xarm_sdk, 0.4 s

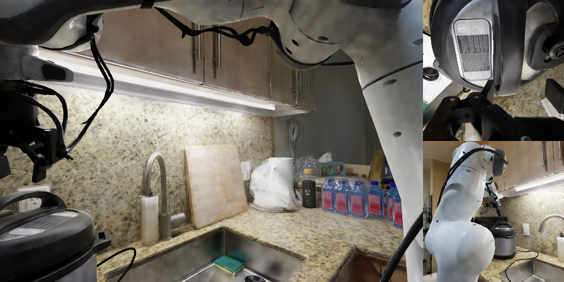R 555 368 328, 32 -14 -94, 73 66 16, 60. Camera 56 408 375, 68 -74 2, -74 -68 -2
arm.set_servo_cartesian([555.1, 368.3, 327.6, 170.6, 18.1, 129.0])
arm.set_gripper_position(598)

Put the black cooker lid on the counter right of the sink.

arm.set_servo_cartesian([549.4, 366.2, 307.4, 176.9, 20.7, 132.4])
arm.set_gripper_position(592)
